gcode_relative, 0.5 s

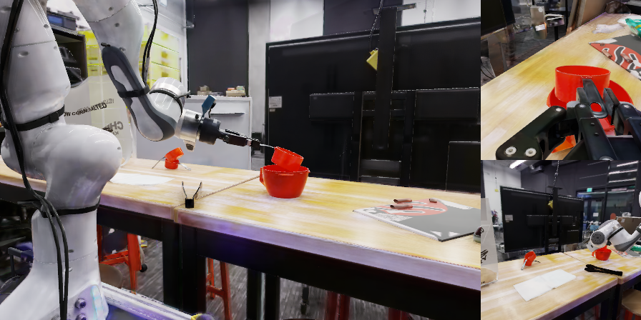R 490 -180 155, 48 -84 -25, -87 -49 -5, 22. Camera -390 -576 243, 88 45 -14, 45 -89 1

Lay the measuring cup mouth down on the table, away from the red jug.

G91 G1 X10.2 Y53.6 Z12.1 A24.5 B-26.2 C-15.8 S0.0
